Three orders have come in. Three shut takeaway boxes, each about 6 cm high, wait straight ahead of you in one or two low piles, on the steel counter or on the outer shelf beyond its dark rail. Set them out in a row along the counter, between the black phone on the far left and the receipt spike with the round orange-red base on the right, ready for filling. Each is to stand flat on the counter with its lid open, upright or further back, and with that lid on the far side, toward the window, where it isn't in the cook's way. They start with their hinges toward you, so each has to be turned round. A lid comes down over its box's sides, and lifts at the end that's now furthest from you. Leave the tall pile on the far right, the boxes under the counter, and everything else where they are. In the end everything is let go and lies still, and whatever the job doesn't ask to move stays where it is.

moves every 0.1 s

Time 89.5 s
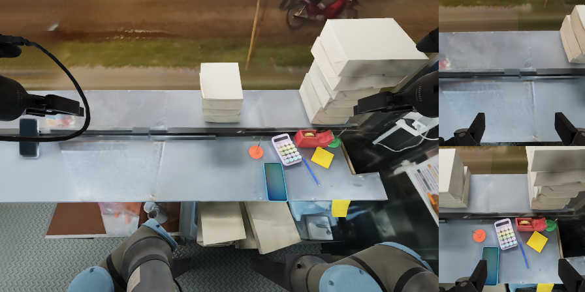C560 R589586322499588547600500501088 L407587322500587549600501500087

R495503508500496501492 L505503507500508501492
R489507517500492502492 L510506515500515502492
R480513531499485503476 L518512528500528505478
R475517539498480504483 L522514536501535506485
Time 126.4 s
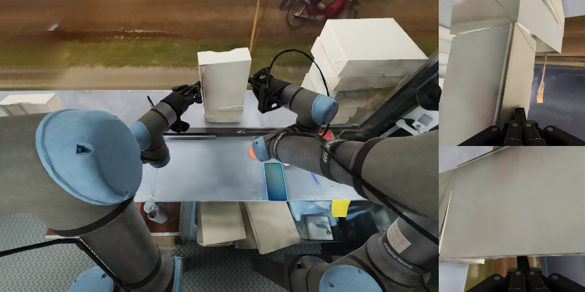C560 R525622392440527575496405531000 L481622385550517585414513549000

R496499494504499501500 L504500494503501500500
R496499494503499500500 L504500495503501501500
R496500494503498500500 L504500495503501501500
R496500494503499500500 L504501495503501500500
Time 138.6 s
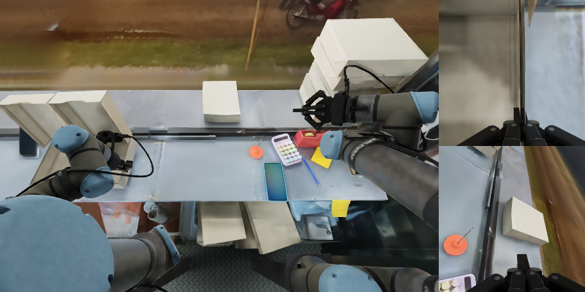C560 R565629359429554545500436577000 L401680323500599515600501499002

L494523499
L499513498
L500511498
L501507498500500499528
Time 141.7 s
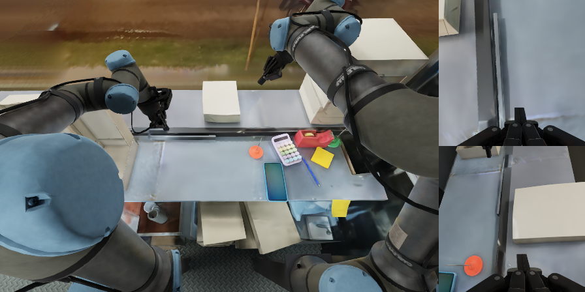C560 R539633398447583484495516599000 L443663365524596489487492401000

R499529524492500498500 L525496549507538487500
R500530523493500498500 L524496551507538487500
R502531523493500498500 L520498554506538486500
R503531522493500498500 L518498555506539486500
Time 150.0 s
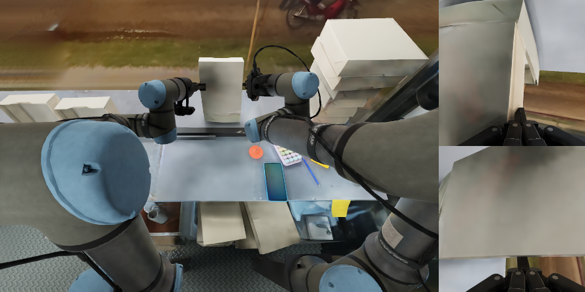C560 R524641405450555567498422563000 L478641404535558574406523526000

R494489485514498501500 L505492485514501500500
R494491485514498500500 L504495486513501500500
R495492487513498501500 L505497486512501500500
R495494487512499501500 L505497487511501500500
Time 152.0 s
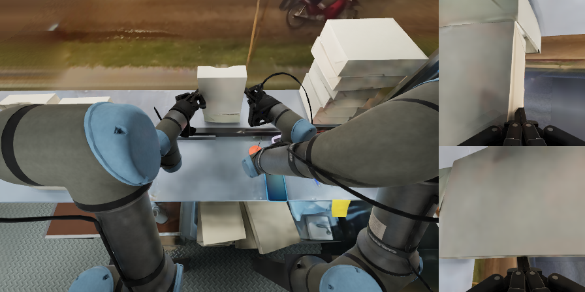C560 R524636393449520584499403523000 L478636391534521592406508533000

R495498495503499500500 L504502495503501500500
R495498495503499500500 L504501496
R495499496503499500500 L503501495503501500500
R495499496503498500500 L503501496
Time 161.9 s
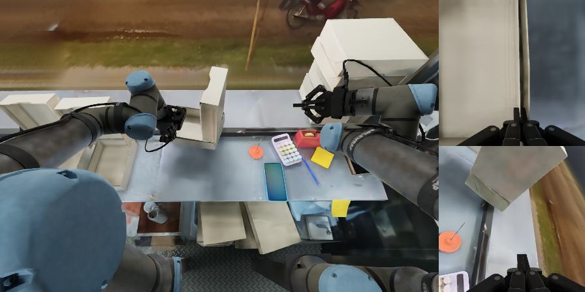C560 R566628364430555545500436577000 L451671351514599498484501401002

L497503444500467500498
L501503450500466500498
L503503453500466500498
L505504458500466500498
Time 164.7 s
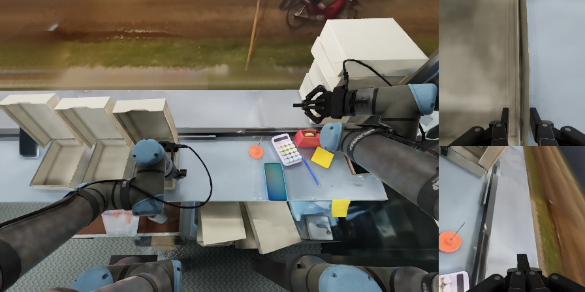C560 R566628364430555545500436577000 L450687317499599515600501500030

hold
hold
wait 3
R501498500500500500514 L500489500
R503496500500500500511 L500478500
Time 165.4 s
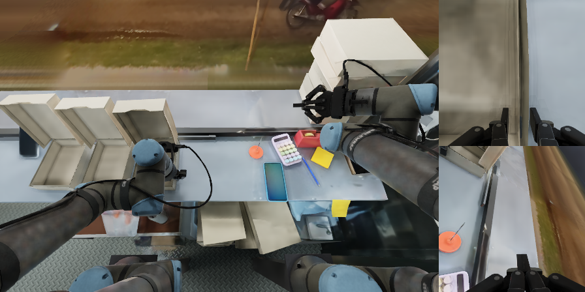C560 R567628364430555545500436577007 L450685316499599514600501500030

R505493500500500500532 L502458502
R506491500500500500520 L505447502
R506489500500500500540 L516439502500500500522
R507489500500500500530 L525440501500500500522
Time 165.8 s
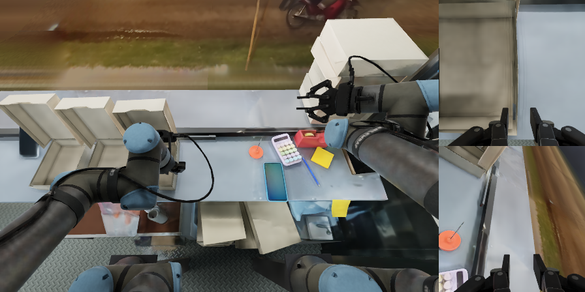C560 R569625364430555545500436577037 L454667316499599514600500500037

R507489500500500500540 L534442501500500500540
R507489500500500500535 L536443500501500500532
R505491500500500500534 L531454500501500500536
R504493500500500500522 L524464500500500500526
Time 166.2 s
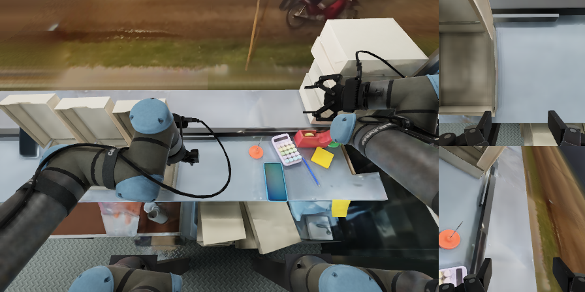C560 R571621364430555545500436577077 L465649316499599515600500500074

R502497500500500500510 L512482501500500500514
R501498500 L505492501
hold
hold
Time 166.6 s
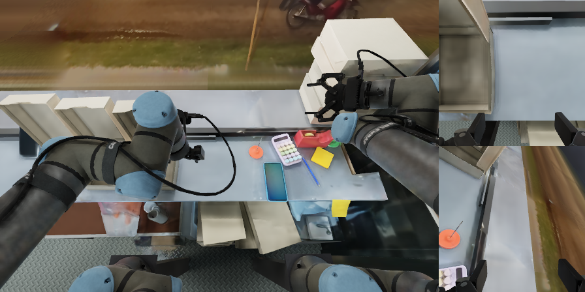C560 R571621364430555545500436577088 L468645317499599514600500500087

hold
hold
hold
hold
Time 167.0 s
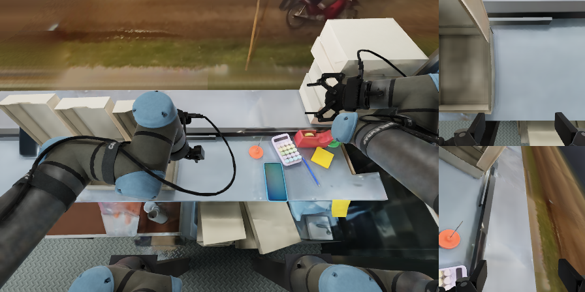C560 R571621364430555545500436577088 L468645317499599515600500500087

hold
hold
hold
hold
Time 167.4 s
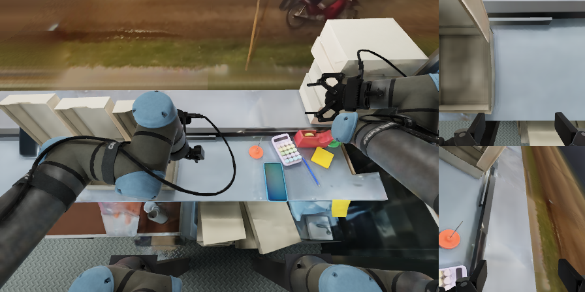C560 R571621364430555545500436577088 L468645317499599515600500500087

hold
hold
hold
hold
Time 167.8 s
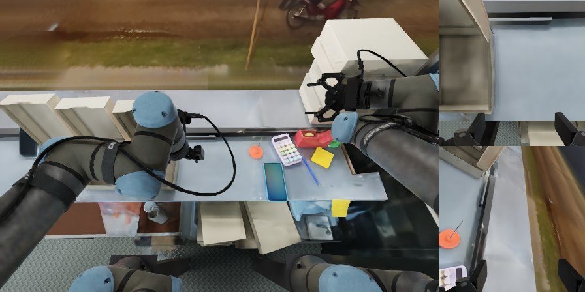C560 R571621364430555545500436577088 L468645317499599515600500500087

done
